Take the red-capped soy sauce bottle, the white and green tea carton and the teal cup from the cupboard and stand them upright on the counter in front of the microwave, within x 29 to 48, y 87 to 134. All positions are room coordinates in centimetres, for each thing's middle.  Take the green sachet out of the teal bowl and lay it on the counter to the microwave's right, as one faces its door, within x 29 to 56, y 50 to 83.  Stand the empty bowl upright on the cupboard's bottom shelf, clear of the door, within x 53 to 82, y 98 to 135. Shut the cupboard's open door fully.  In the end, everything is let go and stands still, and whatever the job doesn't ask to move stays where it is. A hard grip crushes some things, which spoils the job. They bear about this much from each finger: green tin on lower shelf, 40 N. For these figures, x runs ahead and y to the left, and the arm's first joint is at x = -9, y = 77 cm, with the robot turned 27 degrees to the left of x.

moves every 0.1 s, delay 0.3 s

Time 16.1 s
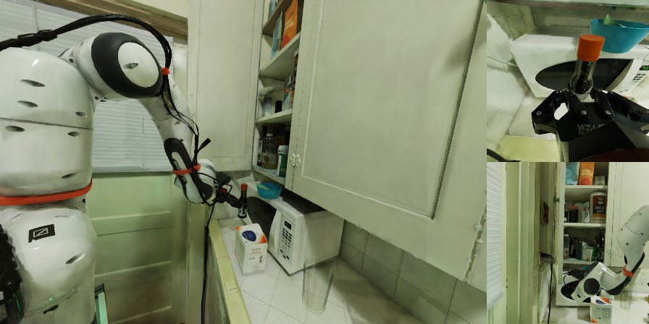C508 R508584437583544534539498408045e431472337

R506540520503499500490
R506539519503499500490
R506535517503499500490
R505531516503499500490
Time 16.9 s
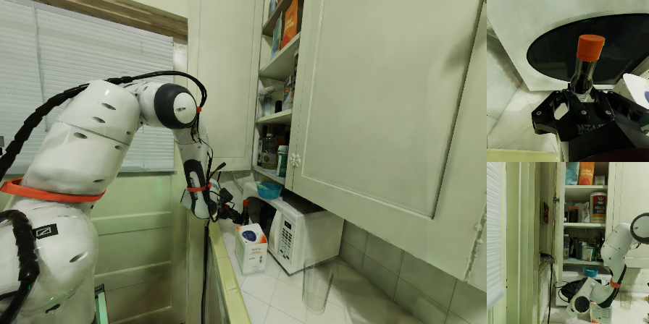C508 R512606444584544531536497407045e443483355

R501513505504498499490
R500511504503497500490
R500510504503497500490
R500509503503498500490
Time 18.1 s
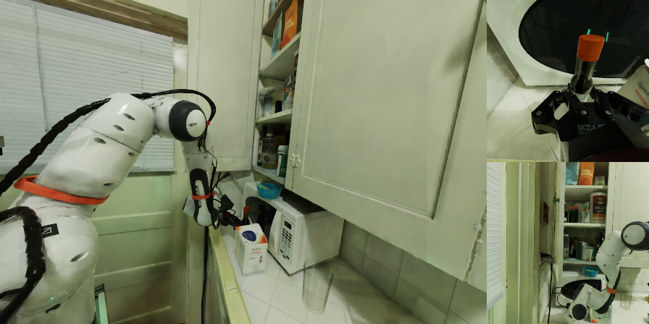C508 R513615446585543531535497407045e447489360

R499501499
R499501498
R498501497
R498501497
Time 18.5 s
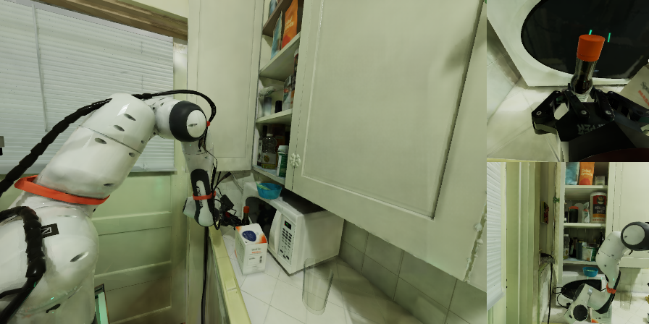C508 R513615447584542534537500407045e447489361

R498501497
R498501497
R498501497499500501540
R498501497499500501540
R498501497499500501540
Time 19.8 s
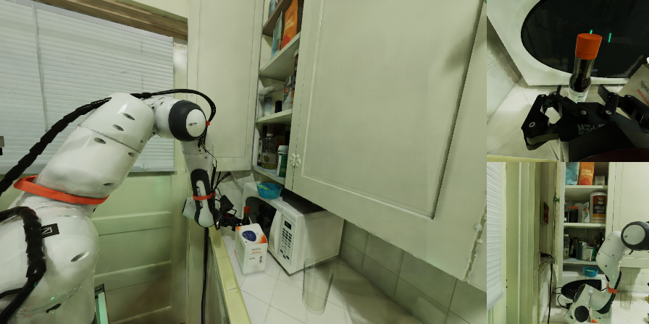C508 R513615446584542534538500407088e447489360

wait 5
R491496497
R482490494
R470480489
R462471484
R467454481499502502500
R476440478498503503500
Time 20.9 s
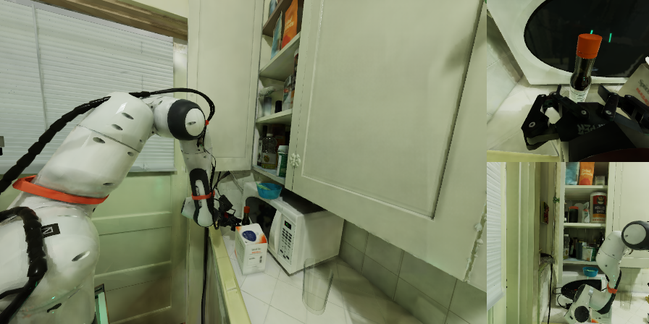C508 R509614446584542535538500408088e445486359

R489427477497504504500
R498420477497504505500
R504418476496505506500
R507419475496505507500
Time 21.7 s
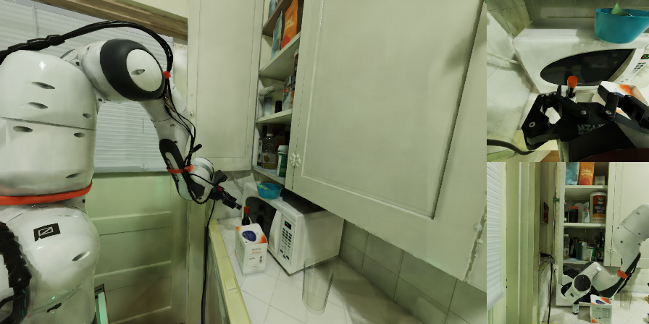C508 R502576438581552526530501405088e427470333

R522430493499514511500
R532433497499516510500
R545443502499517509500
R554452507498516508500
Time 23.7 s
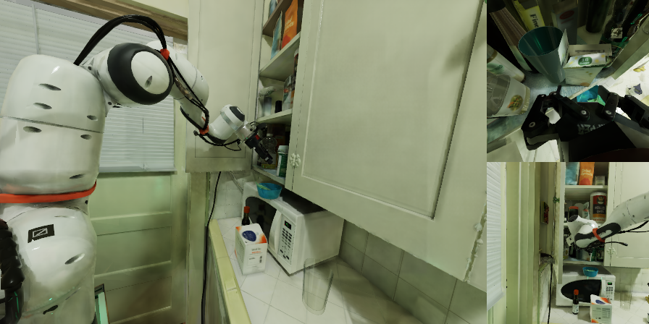C508 R540525440572569494482510402088e435473339

R506508501497502503500
R505508500497501503500
R505508500497501503500
R504507501498501503500
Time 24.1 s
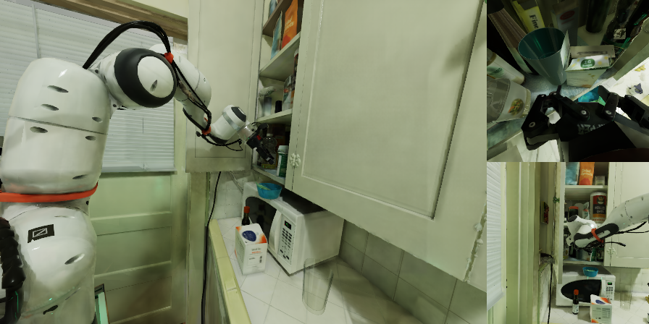C508 R541526441571570493481510402088e436473341

R503505502
R502502502
hold
hold
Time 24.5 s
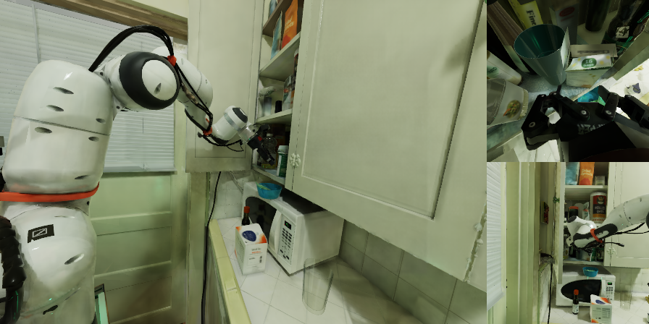C508 R542528441570571491480507402088e437474342

R499499499
R498499498
R499500498
R499500498
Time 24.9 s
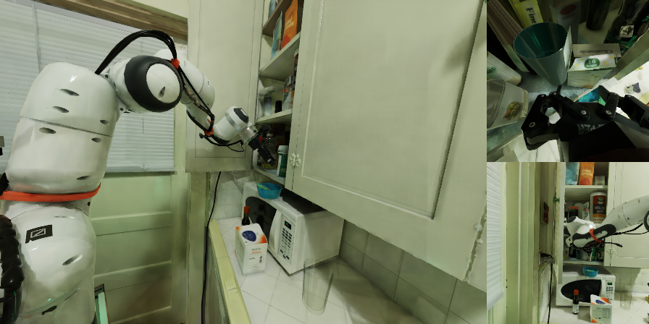C508 R542528441569572490480507402088e438475343

R499500498
R499500498
R499500498
R499500498
R501502497500503500500
R503504496501505501500
R504505495501508501500
R507506497502509501500
R509507499503510501500
R510508501503510501500
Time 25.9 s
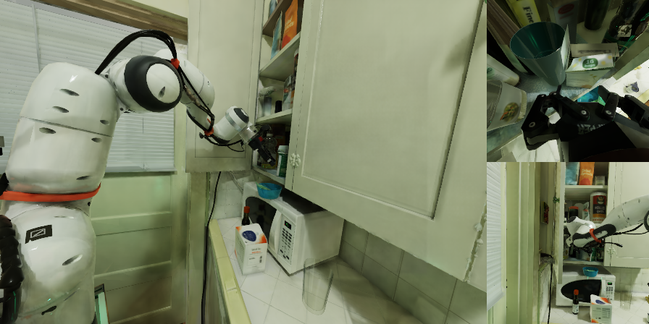C508 R542528439568572488477506403088e439475343

R509507500502508501500
R507505498502506500500
R506504499502504500500
R506503500502503500500
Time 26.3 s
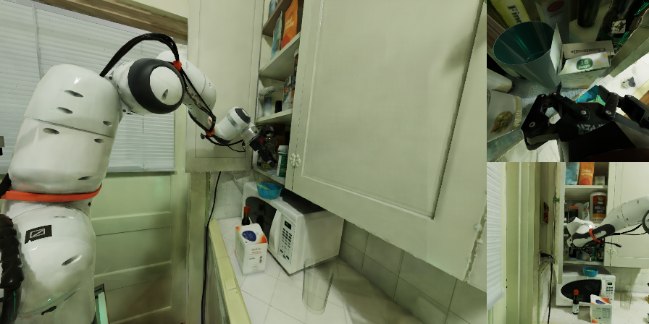C508 R543530437566573483469506405088e439476344

R508506501
R510508501
R509507502
R509508502
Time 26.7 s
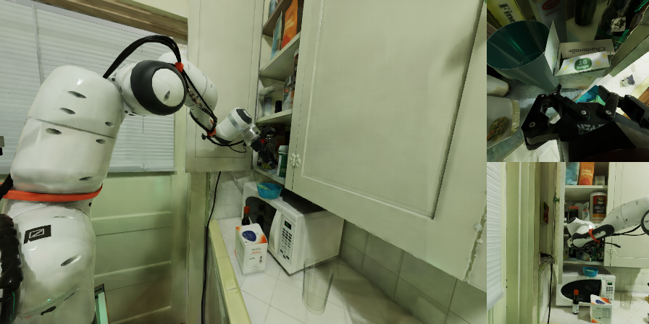C508 R544531436565574483467506406088e440476344

R510508503
R510508503
R510508504502498498500
R511508505502496498500
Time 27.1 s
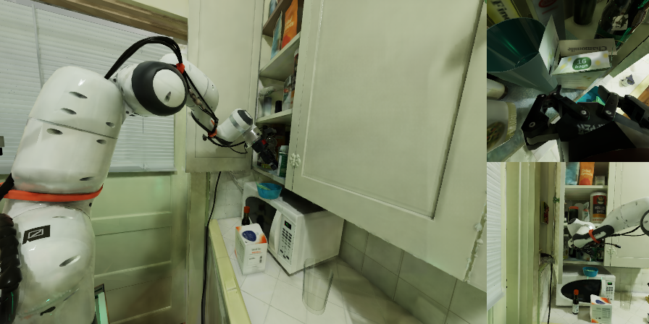C508 R545532435564574482467505406088e441476345

R510507506502494498500
R510507505502492498500
R509505504502493498500
R507503502501495498500
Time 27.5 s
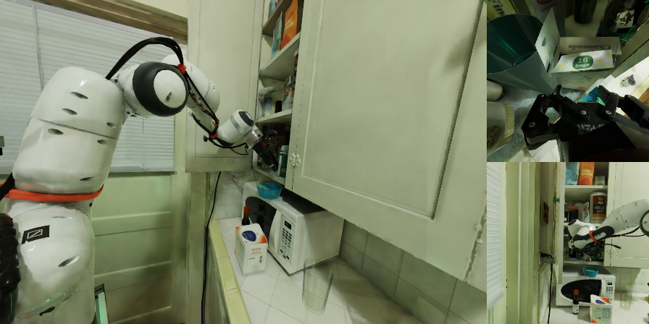C508 R547534436564575483468506405088e441477345

R504500500501497498500
R503499501501497498500
R502499501501497498500
R502499501501498498500
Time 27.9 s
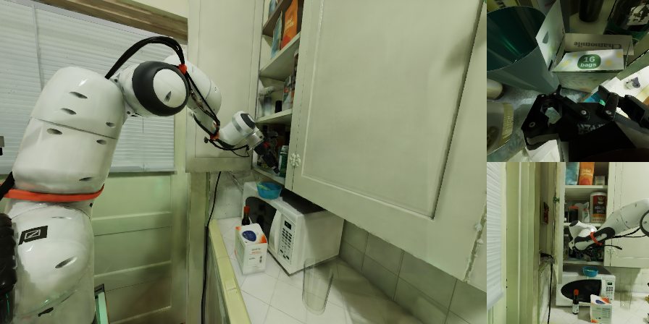C508 R548536436565575485471506404088e442477344

R502499500
R501498499
R501498500
hold
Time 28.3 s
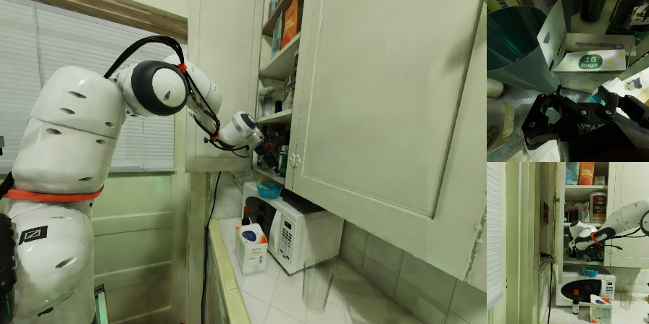C508 R549536437565575487473507404088e442476344

hold
hold
hold
hold
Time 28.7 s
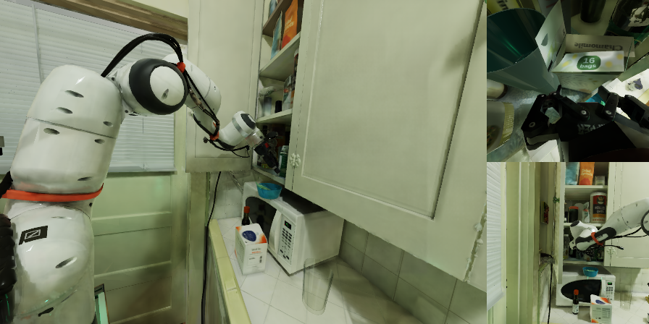C508 R549535436566574488473508404088e441476343

hold
hold
R496499501500500498500
R491497502500500495500
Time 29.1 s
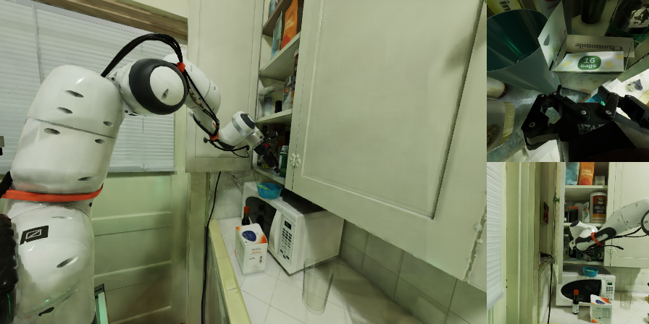C508 R549535436566574487474507404088e441476343

R488497505500500494500
R486497508500500493500
R491497511500500495500
R496498511
R500499508
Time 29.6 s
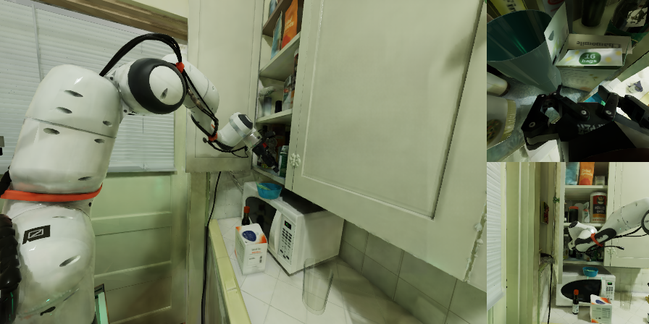C508 R547534438570570487475508403088e440476344

R504500504
R506501503
R508501503
R510501502
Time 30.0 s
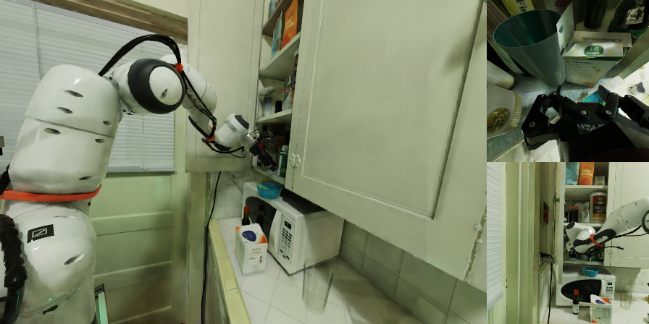C508 R545534440572568488476508403088e439476344

R510501501
R510501501
R510501500
R510501500
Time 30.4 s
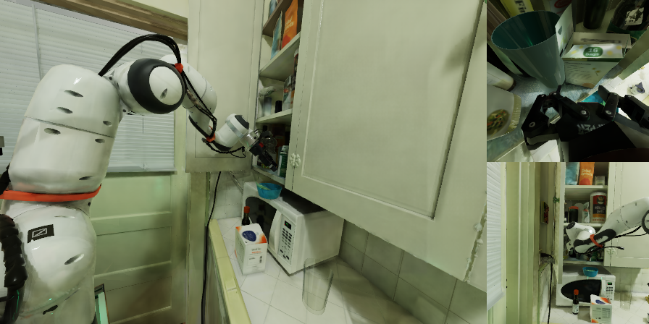C508 R546534440572568488476508403088e439476344

R509501500
R509501500
R508501501
R507501502
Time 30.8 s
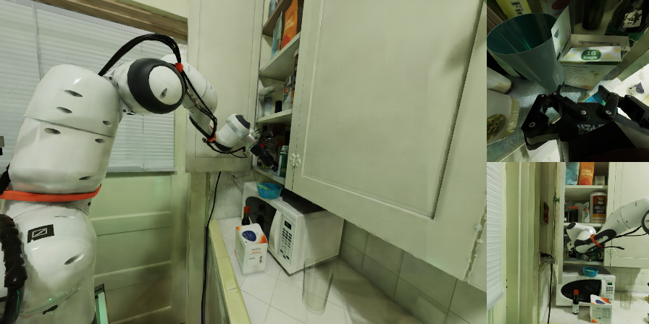C508 R547534438572568487475508404088e439476344

R506501503
R506501503
R505501503
R504501504
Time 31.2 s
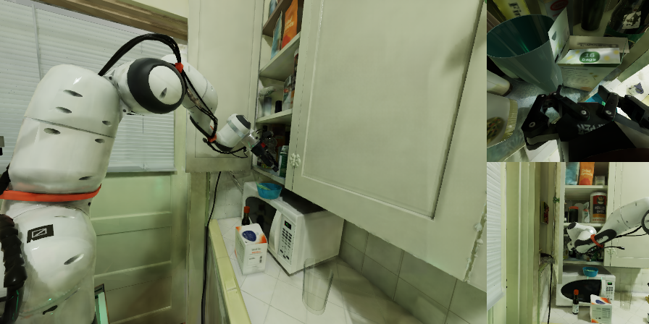C508 R547534438572568487475508404088e440476344

R502501504
R501500504
R500500503
hold
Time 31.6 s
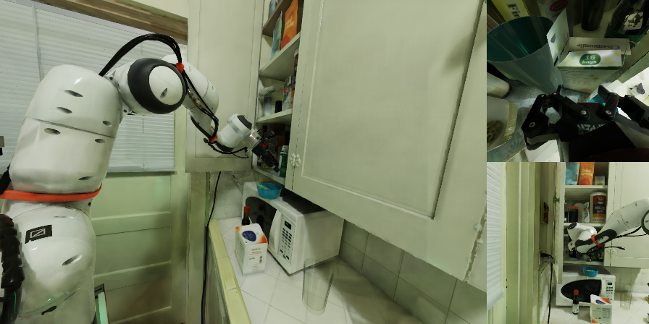C508 R549534438572568487475509404088e440476344

hold
hold
hold
hold
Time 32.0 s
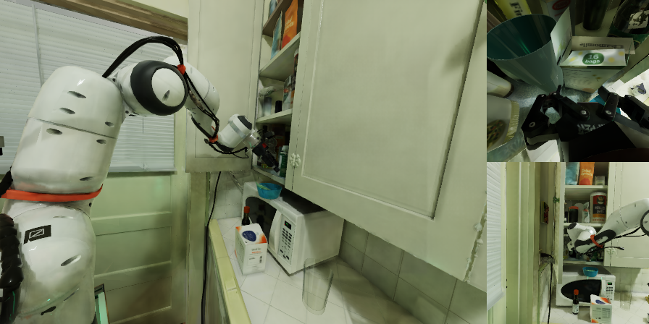C508 R549534439572568488475509404088e441476344

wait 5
R503500498
R506500498
R508500498
R509500498
R508500500
R506501500
R505501501
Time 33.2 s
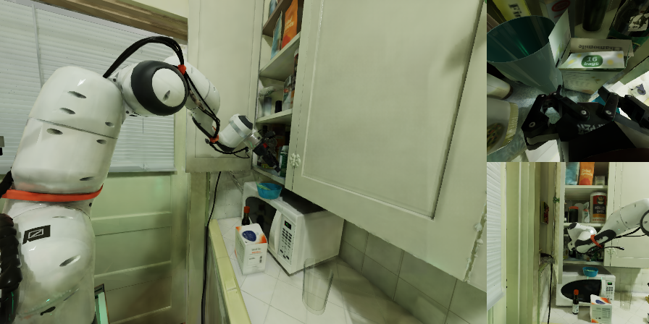C508 R550534438572568487475508404088e441476344

R504501501
R504501501
R505501500
R506501499
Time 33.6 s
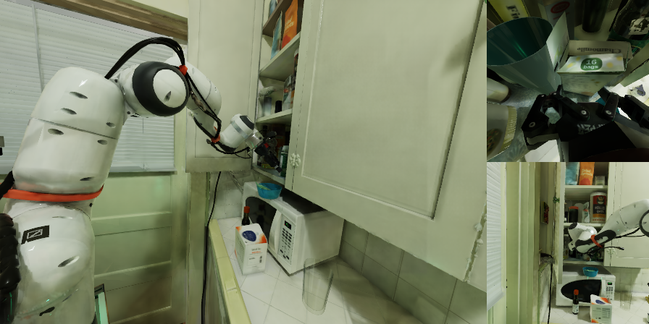C508 R552534438572568487475508404088e442477344

R506501499
R506501499
R506501499
R505501500
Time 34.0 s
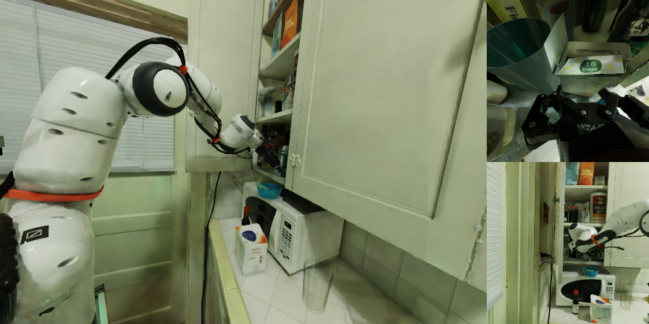C508 R553534437572568486474508404088e442477344

R504501501
R503501502
R503501503
R503501503
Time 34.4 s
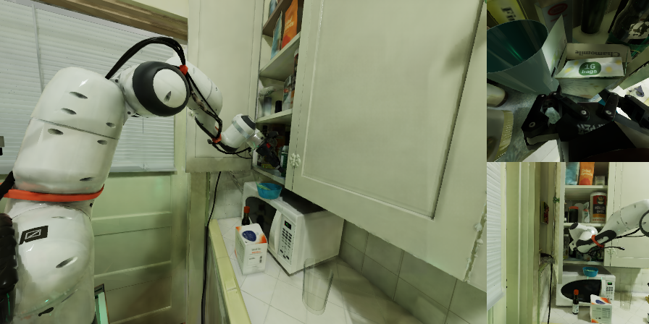C508 R553534436572568486474507404088e442477344

R502501502
R501501502
hold
hold
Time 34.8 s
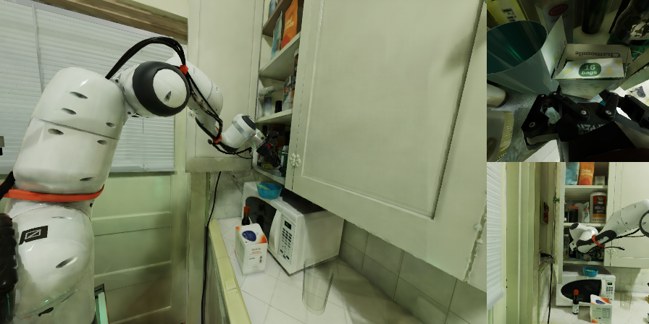C508 R554534436572568487475508404088e442477344

hold
R498500501
R498500501
R498500501
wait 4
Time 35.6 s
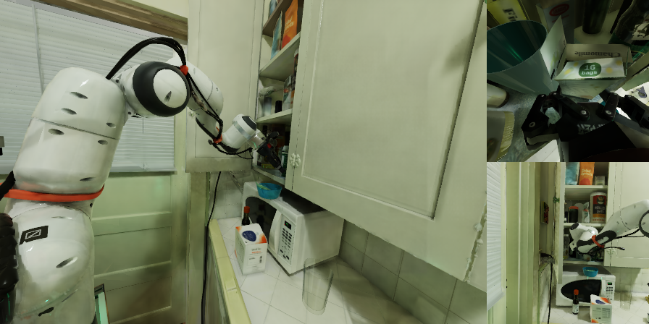C508 R554534437572568487475509404088e443477344

hold
R500501499500503499500
R501501498499504498500
R502501498499506496500
R503500497498508494500
R504499496497508493500
R505497496497509492500
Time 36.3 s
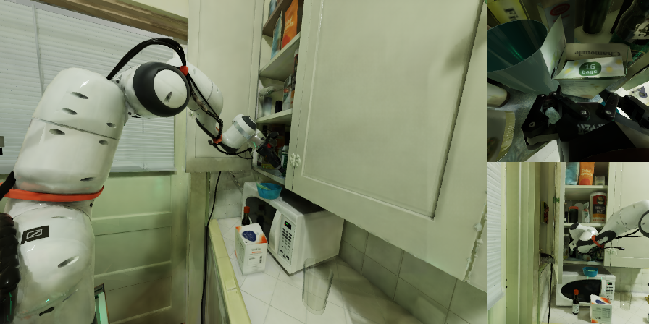C508 R554534437572568487474509404088e443477345

R505497496498507493500
R505496496498505494500
R504495495498504495500
R504494495499504496500
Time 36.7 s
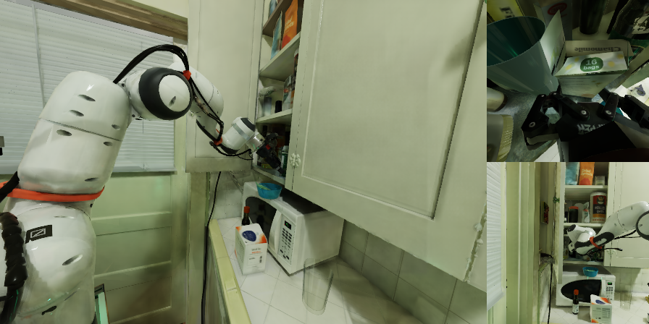C508 R554535437574565482470508405088e443478347

R503494495499504496500
R502496496499503497500
R501498498
hold
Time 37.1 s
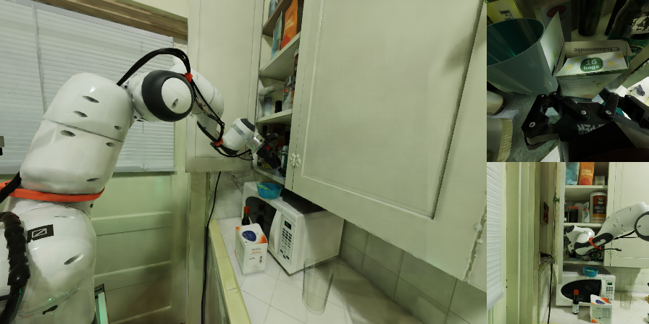C508 R555534437575563480468509406088e444479348

hold
hold
hold
hold
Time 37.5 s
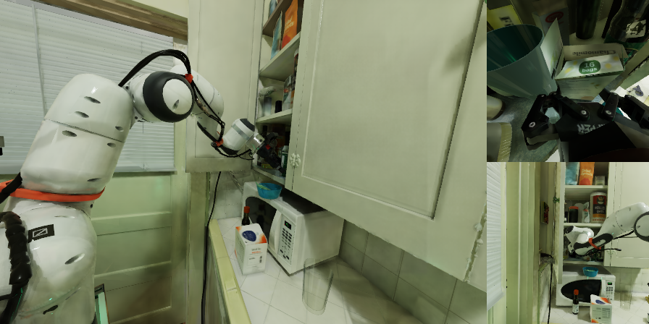C508 R556534436576562478466508406088e444479348

R499501500500499500460
R499501500500499500460
R499501500500499500460
R500502498500500500460
R500502498500500500460
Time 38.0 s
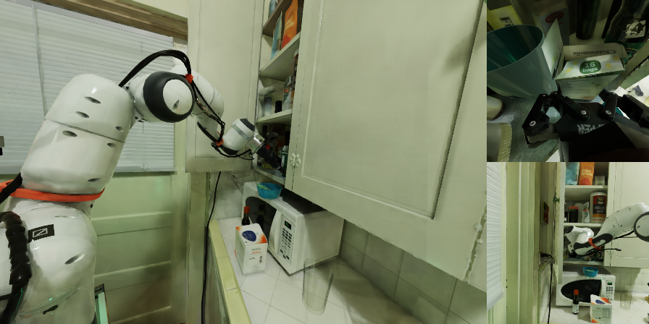C508 R556534436576561478466508406080e444479349

R500502498500500500460
R500502498
R500502498
R500502498
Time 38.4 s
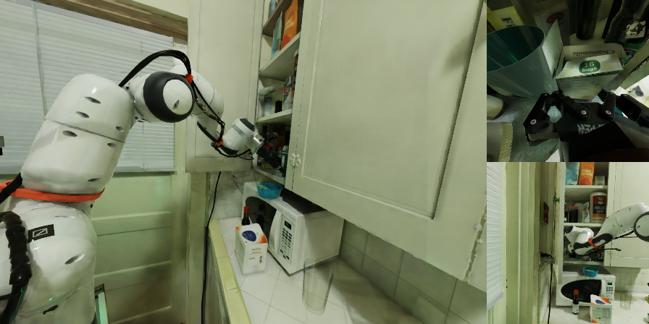C508 R556534436576561478466508406080e444479349

R500502498
R500502499
R499502499
R496496497500499501460
R493491496500499501460
R488488495500498501460
R485484495500497501490
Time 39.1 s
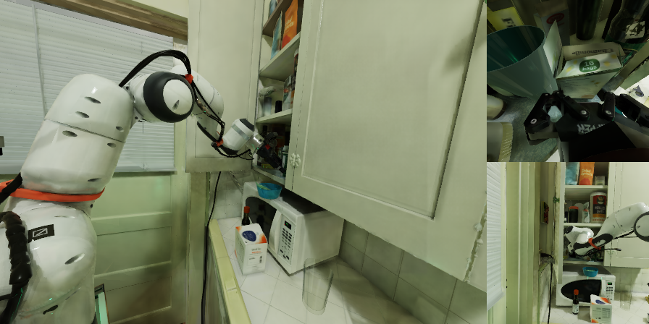C508 R556533436576561478466509406078e443479348

R486485495500497501490
R489486496
R493489497
R496491498
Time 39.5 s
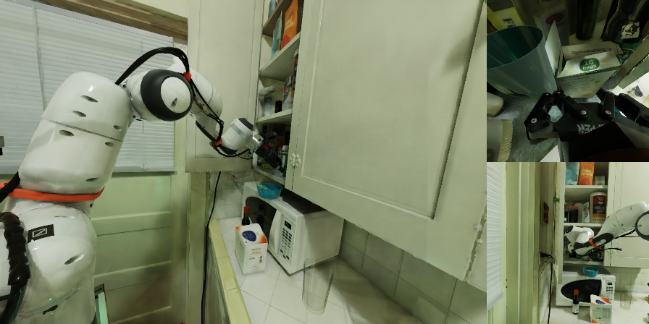C508 R554532436576561479467508406076e443478347

R497491499
R497491499
R497492499
R497494500
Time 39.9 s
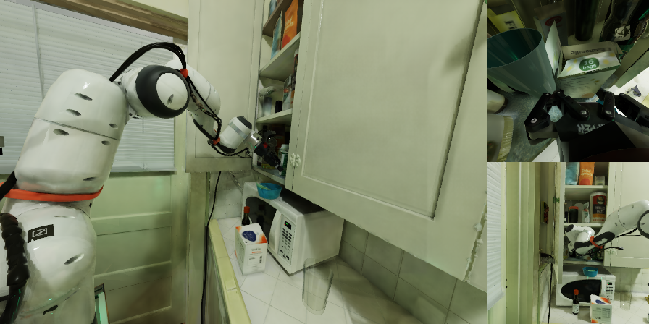C508 R552532435577561479468508406076e441477346

R498498500
hold
R500503501
R501503501
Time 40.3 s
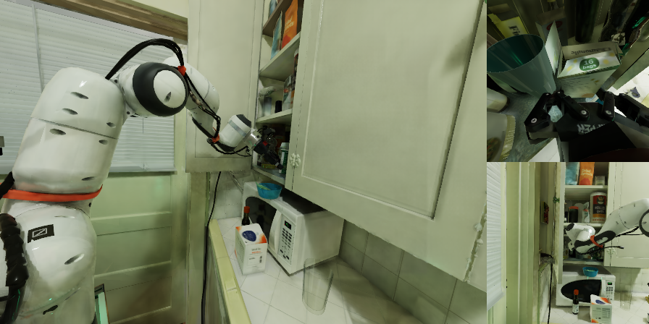C508 R552529435577561480469508405076e441477345

R501502501
R501501501
hold
hold
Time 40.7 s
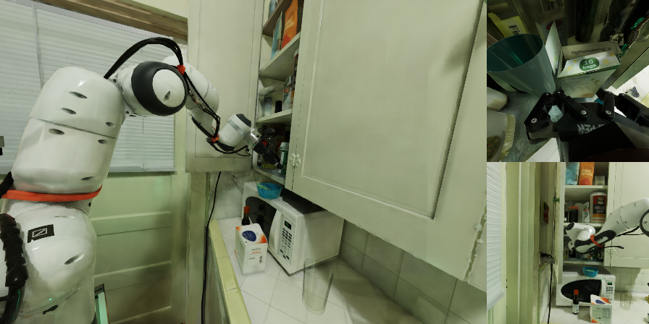C508 R552529435576562480469508405076e440476345

R490500498500497500490
R478499495500494500490
R465497490500490500490
R454494485500488499490
R451493482500487499490
R449493480499487499490
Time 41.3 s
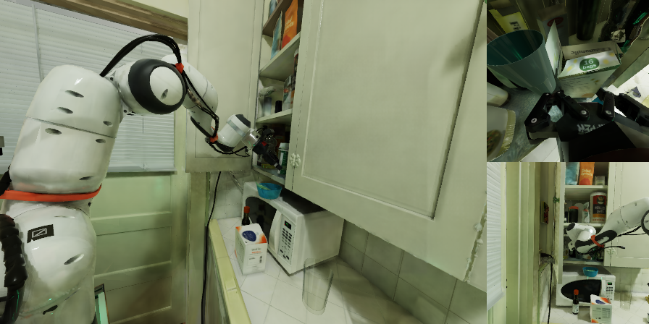C508 R548530435577562484473508404076e438474341

R448495479499487499490
R450496479499487499490
R449499480499487499490
R449501480500488499490
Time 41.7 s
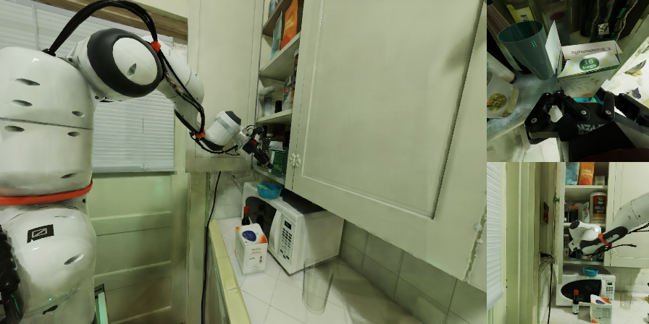C508 R535529432578562495486509401076e429469331

R448502481500488499490
R460501486500491499490
R461503486500492499490
R459506488500491499490
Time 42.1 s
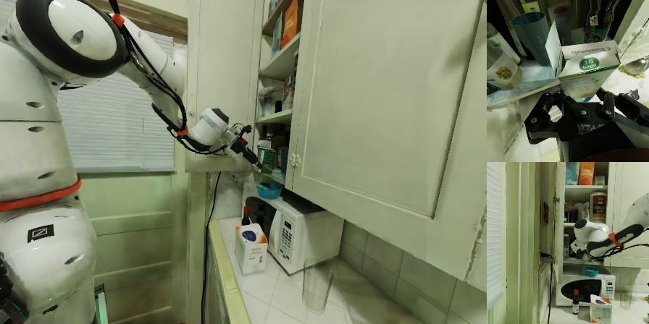C508 R521529428578562505498509400075e419467320

R455509488500490499490
R463506490500492499490
R465511490500493498490
R466517491500493498490
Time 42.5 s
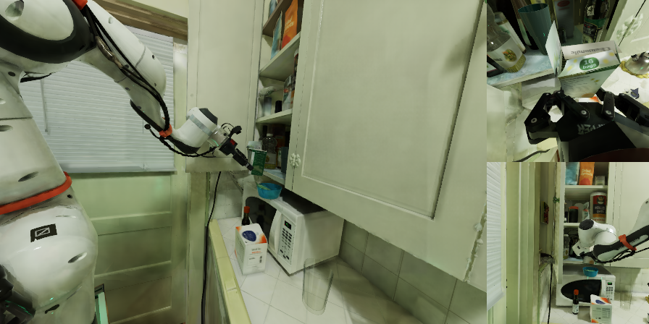C508 R510532425578562512507510401075e412466311

R464523493501492498490
R472518495501494498490
R477521496501495497490
R480525498502496497490
